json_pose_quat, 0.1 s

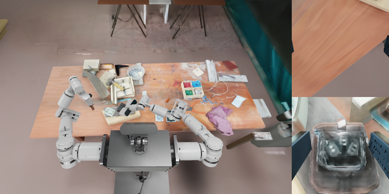R 448 192 97, 34 60 -72, 86 -50 0, 60. L 408 426 227, -6 -2 -100, -66 -75 6, 94. Camera -165 -22 1336, 51 -1 -86, -1 -100 1
{"right": {"position": [0.448, 0.192, 0.097], "rotation": [0.186, -0.805, -0.462, -0.321], "gripper": 0.060}, "left": {"position": [0.408, 0.426, 0.227], "rotation": [0.020, 0.934, -0.356, -0.027], "gripper": 0.094}}

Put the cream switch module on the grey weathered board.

{"right": {"position": [0.447, 0.191, 0.108], "rotation": [0.186, -0.807, -0.460, -0.321], "gripper": 0.059}}
